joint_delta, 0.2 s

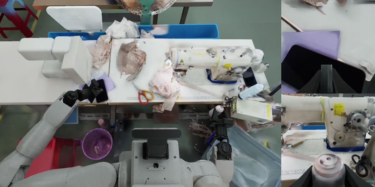R joints 39 -14 -42 158 -42 -34 -4, 335 -376 115, 99 -10 2, -10 -100 1, 42. L joints 87 96 -87 -126 68 37 25, 489 320 54, 54 -52 -66, -75 -65 -10, 16. Camera 24 49 1002, 42 1 -91, 0 -100 -1

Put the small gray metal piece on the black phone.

R500500500500500500500485 L497500496499495494492484
